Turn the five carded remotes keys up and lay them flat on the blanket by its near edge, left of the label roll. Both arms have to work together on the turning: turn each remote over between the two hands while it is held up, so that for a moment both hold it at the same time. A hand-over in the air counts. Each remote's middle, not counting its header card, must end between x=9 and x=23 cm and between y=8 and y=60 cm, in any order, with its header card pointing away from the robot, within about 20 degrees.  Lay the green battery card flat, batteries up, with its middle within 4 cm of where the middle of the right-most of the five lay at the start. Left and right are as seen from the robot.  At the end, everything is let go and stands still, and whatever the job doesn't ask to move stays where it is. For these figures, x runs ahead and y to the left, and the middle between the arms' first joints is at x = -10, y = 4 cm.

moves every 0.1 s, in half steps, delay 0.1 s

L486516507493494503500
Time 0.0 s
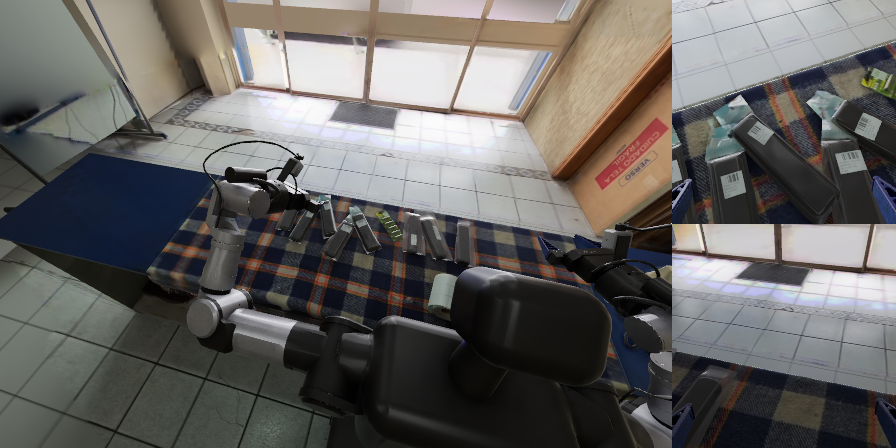C552 R656648354495527596600499505104e669671243 L482651396550557565581497441103e437644300

L473530516488490507500
L453552529481482511493
L437568538474476514493
L429576540470472517471
L433574540471474515474
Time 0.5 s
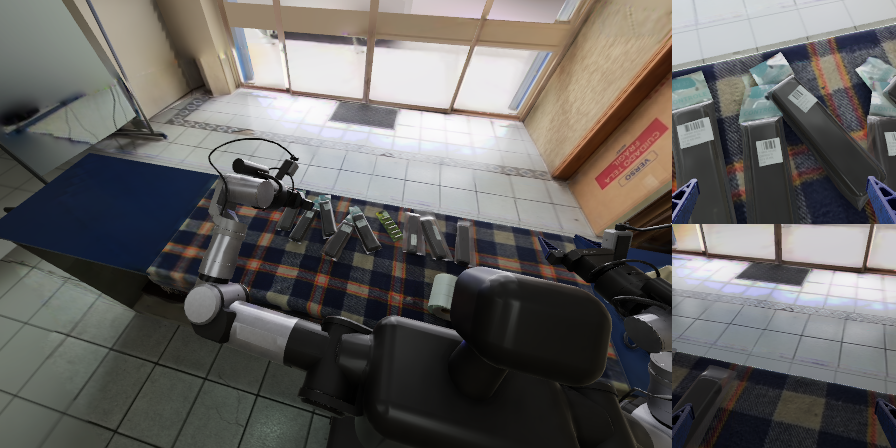C552 R656648354495527596600499505104e669671243 L468667405530576558591496459079e440636306

L456546524484484511486
L454542523484484511486
L446554532478478512488
L460546529483482508494
L478528519488490504500
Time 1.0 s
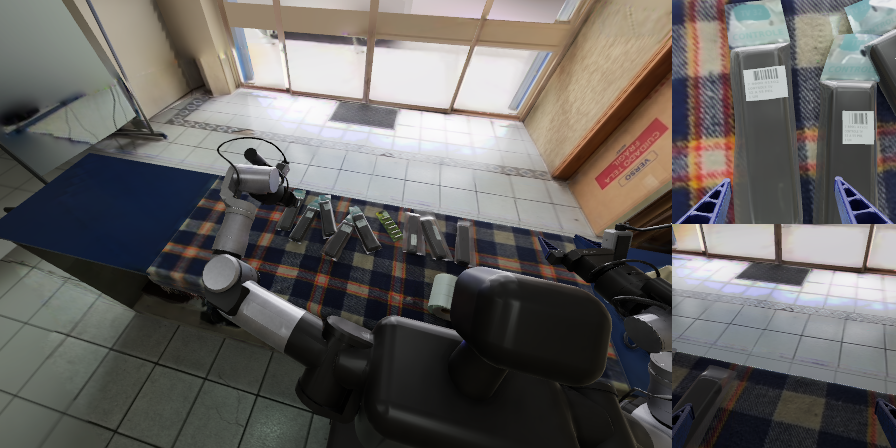C552 R656648354495527596600499505104e669671243 L457679411514586549596500473061e445633315

L487512509493494503500
L500504504
L500500500
hold
hold
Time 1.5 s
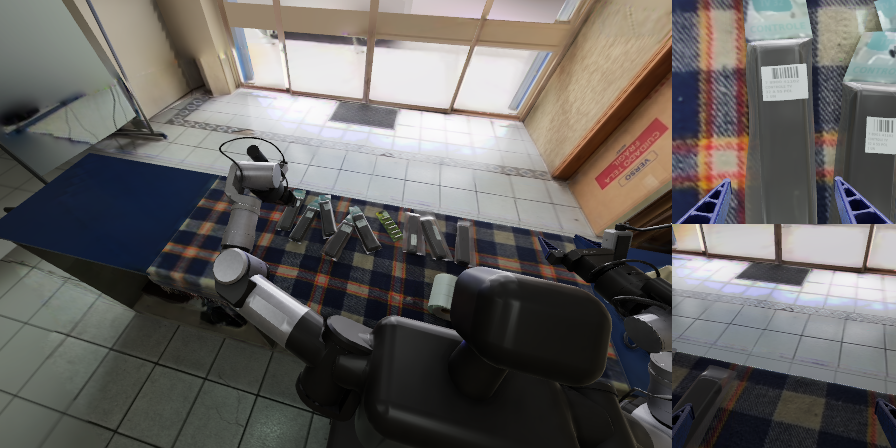C552 R656648354495527596600499505104e669671243 L455680412512587547597500475061e449636320

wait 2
L502520508
L504540517
L507556526
L507560530
L509552527
L506542523
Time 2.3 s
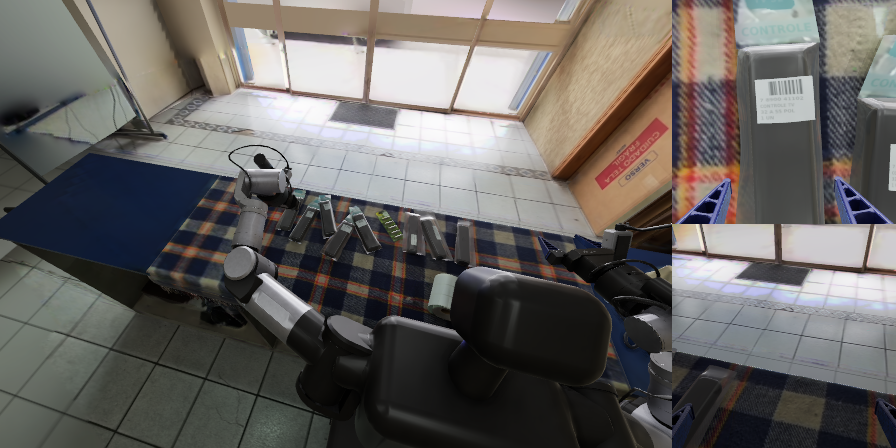C552 R656648354495527596600499505104e669671243 L457694418512588547597500475061e452641324

L504530519
L503522514
L502510508501502498460
L502504504500502500460
R477500506497498508500 L501500503500500500460
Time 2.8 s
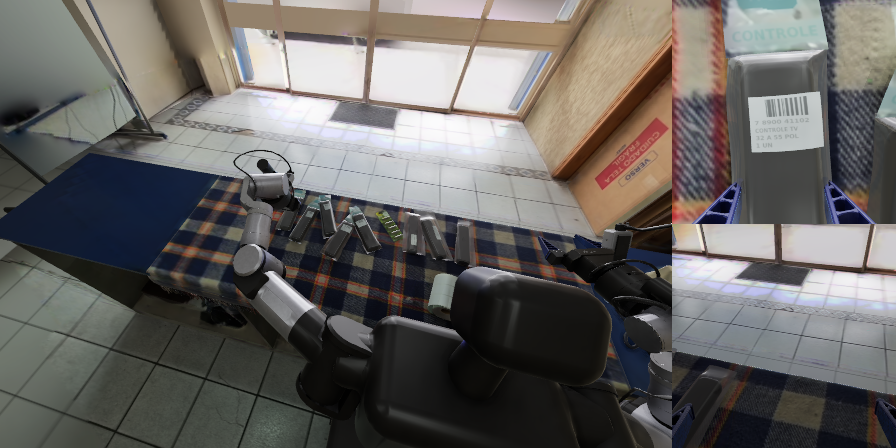C552 R655648355494527596600501505104e670670245 L457699421512588547597500475044e455643327

R455502511492496516500 L502502501500500500460
R420500517486494525491 L504474500500500500460
R396498521483492534491 L508446498500500500460
R383494519483490537490 L531412492500486493490
R384492521482490539494 L555398481496474488490
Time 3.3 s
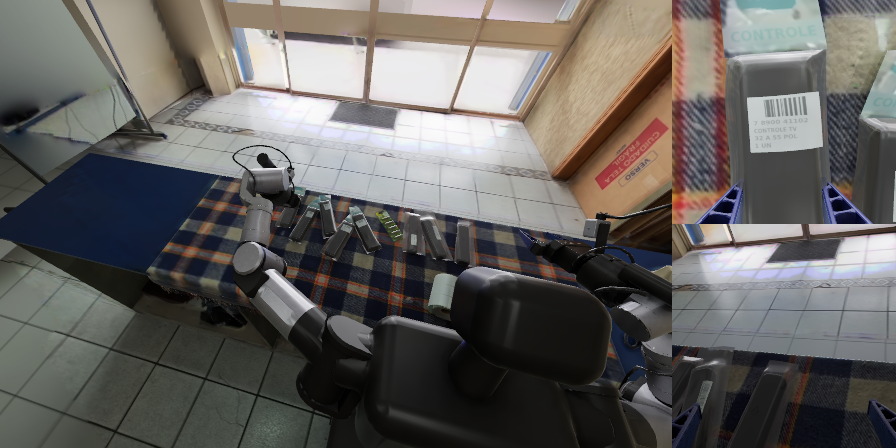C552 R631647359480536591594532508091e672663257 L461687419512588545599496483044e456639328

R383490519481490537491 L584406473494470487490
R384490518479490539493 L598422466492466483490
R384490518482490539491 L610442462492468483490
R384492521481490540494 L615452462494468484490
R383496522482490539491 L620464458494472487490
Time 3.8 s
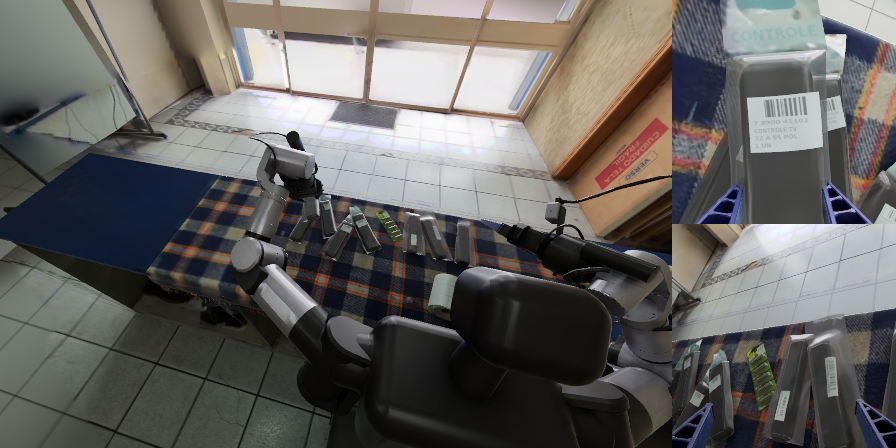C552 R601645364458540582575566506077e667660277 L488671409511590541596480519044e459634330

R382498524482492539493 L621468459494472487490e524482518
R383504529482492539491 L623474460493472486490e530476520
R384508532483490537494 L619476460493472486490
R390516534488494526492 L624480459494470484490
R393520536493496515495 L625480462492468483490
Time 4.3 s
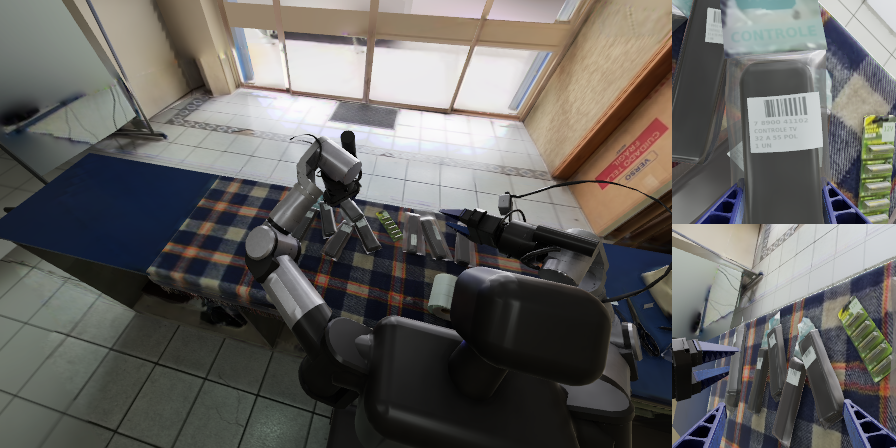C552 R574646372443535574552585500065e655664293 L517666399512592538583470547044e468631335

R403524532496496507494 L615476469492466483490e561474527
R417524532 L606472476490462482490e561464520
R432522528 L575474487493476488490
R443520522 L548478495498490496490
R459516519500500500477 L522486500
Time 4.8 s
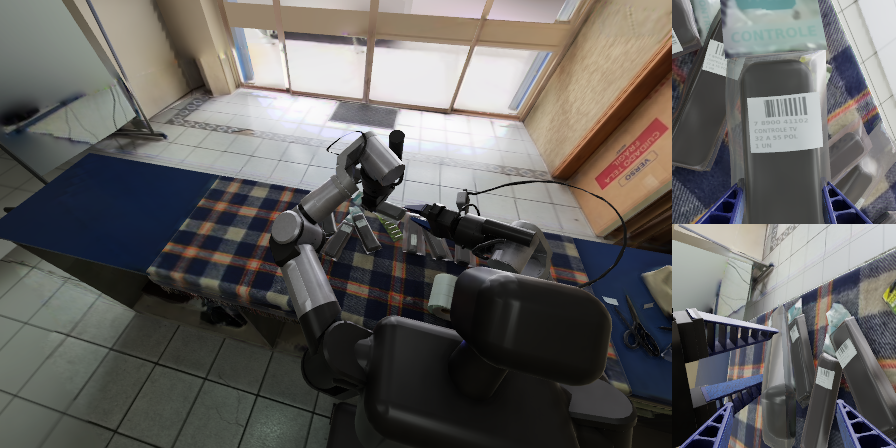C552 R553652380441534573550587500054e641667303 L540660393514593535564465568044e480626340

R470512514500500500477 L507494500e493474493
R486506507500500500489 Le487476491
R494500501 L495496504
hold
hold
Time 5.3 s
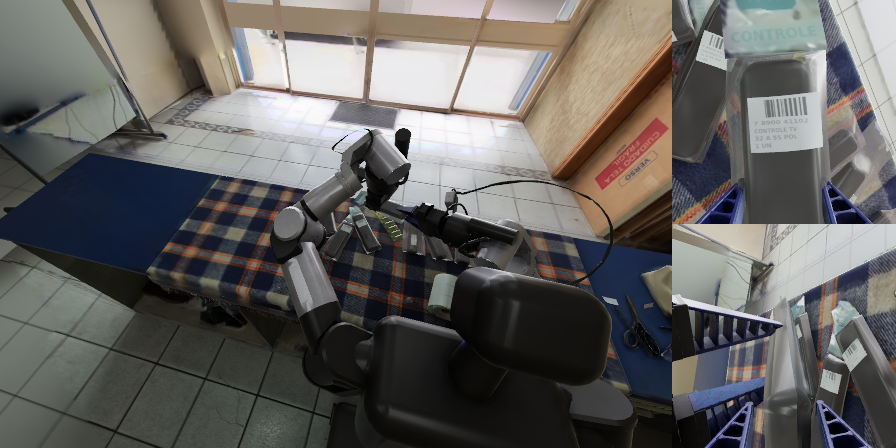C552 R550654381441534573550587500037e638668305 L541659393514593535564465568044e481623340

hold
hold
hold
hold
hold
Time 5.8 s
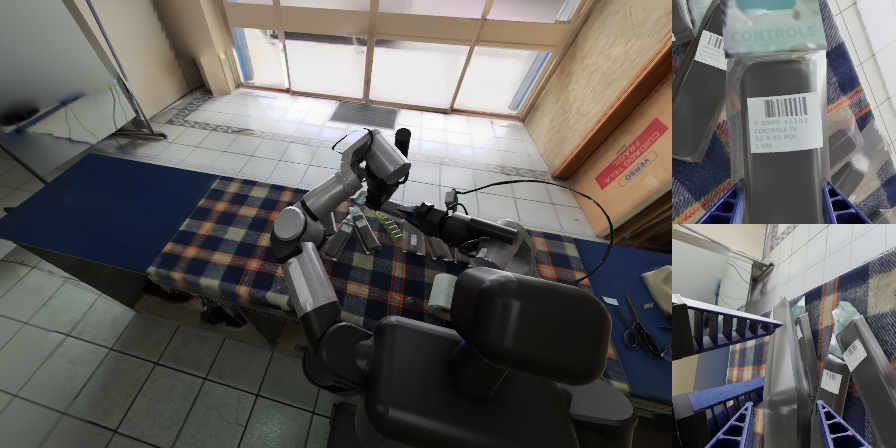C552 R550653381441534573550587500037e638668305 L541659393514593535564465568044e481623340

hold
R499502502500500500463
R498502503500500500463
R499502502500500500478
R499500502500500500481 Le493488496
R499500502500500500481 Le493488496
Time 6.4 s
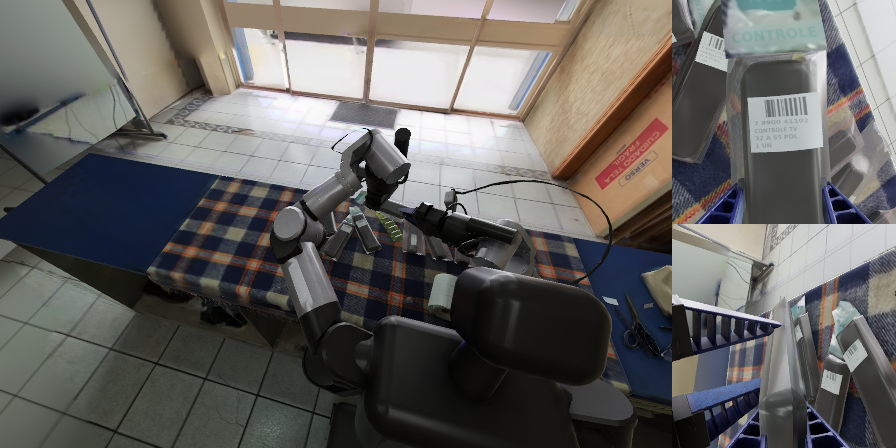C552 R550654382441534573550587499019e637668305 L541659393514593535564465569044e481623340

R500500500500500500481
L501498498498500499534
L501498498498502499534
L500500500496504495528
L496502502492504490508e485486490
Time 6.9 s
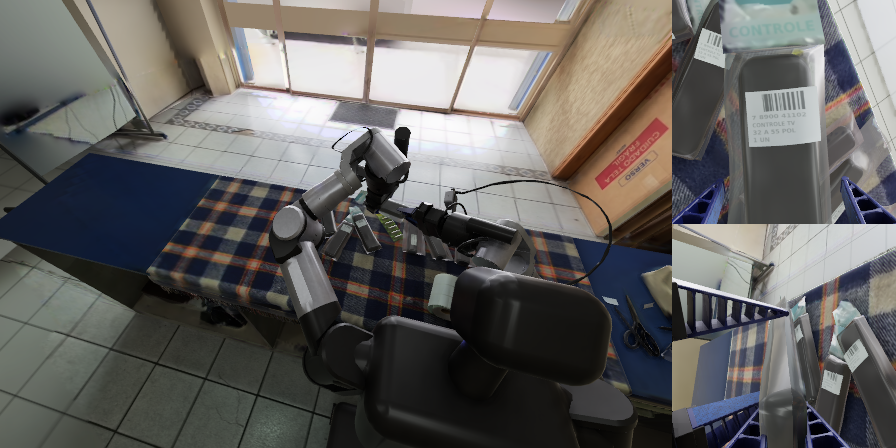C552 R550654382441534573550587499020e638666305 L541659393518593532564464568076e480622339

R500500500517490478490 L495502504483506482500e482488491
R500500500535480456490 L494502506478510479500
R500496500552470438490 L493504507479508477500
R498498499560464425490 L494504506479508477500
R498496499566462419490 L495502504484506485500
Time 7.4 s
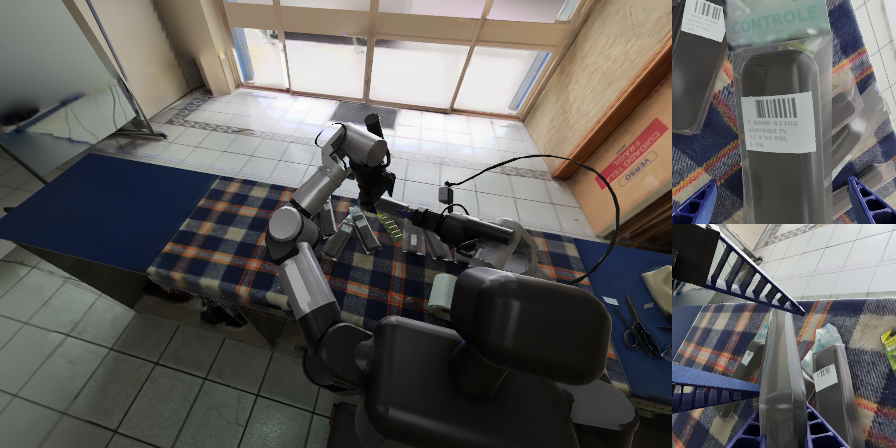C552 R550654382441535573580540545020e642658306 L541659393537592513564464568076e479622339

R498498496569460416490 L496502502488502490500
R499498497569460416490 L500500500494502494500e499490497
R497498498568460417490 Le494486494
R498498499568460417490 L495500504
R498498496569460416490 L496500502
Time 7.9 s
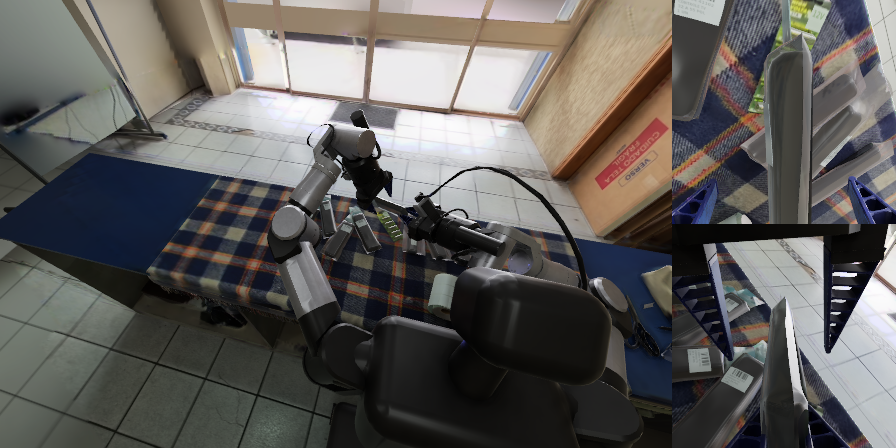C552 R550654382441534573555451568020e647646306 L541660393540591509564465568076e479621339

R499498497569460416490 L496498502
R498500496569460416490 L496498502
R500500500566462419490
R499502497563462421490
R501500498554470435490 L500500500500500500485e494486494
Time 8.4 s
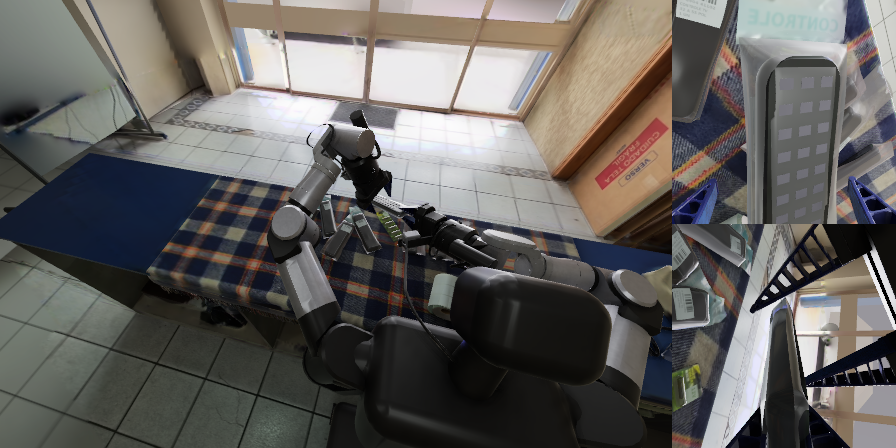C552 R550654382441534573473406522020e651635305 L541660394540591509564465568076e479621339

R499498497544476447490 L500500500500500500484e494486494
R498500496523486472490 L496502502502500501460
R500498500506496494490 L500502500500500500460
L501504498500500500460
R503496502 L502504497500500500460
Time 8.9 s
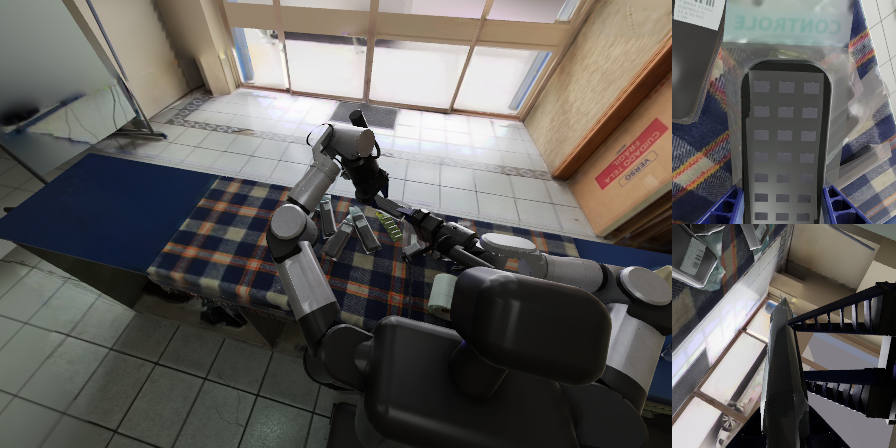C552 R549654381440534572451413500020e652631303 L541660394540591510564464568044e478620338

R503496502500502500537 L501502498500500500460
R506494502500502500537 L501502498498500499460
R513490487500500500528 L478506493501504503490
R520488473500500500508 L455510488502508504490e466492483
R527482458 L420518477505520510490
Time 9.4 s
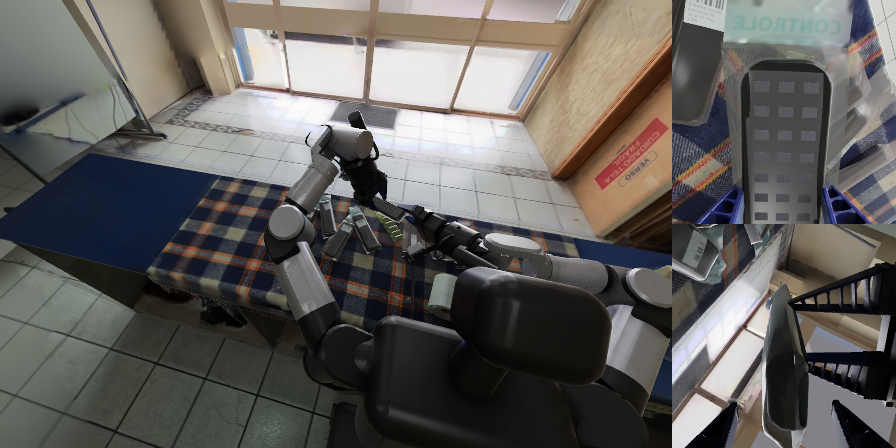C552 R553652378441534573450413500055e655629300 L534662391539592508569465564044e473619335

R536482452 L395520470511532516490
R529486459 L387520465509532515490
R518490469 L386520462507530514490
R509496482 L387520461507528514490
R502500494 L387520461507526514490
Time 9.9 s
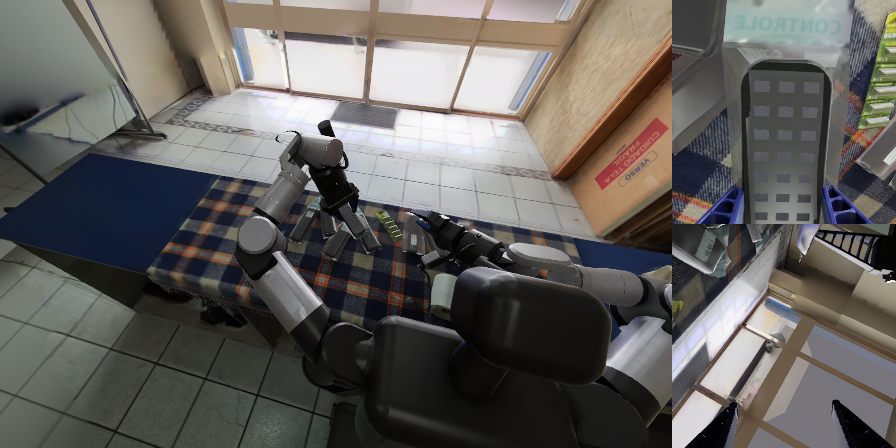C552 R559648371441533573450413500055e661626294 L507666383528596507587472539044e459618326

R498504496 L386520460507526514490
R498504496 L387522458507526512490
R498504496 L388526459507524512490
R498502496 L387530461507524514490
L388534459507526514490
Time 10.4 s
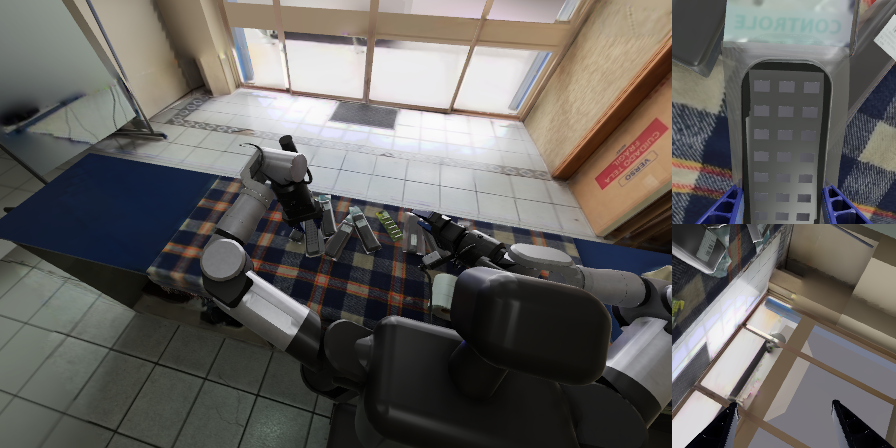C552 R559648371441534573450413500055e661626294 L477672372518598508597481513044e446616310

L388536459507526514490
L391544458506528516490
L396550459506530516490
L411556464508530517490
L424560470508528517490
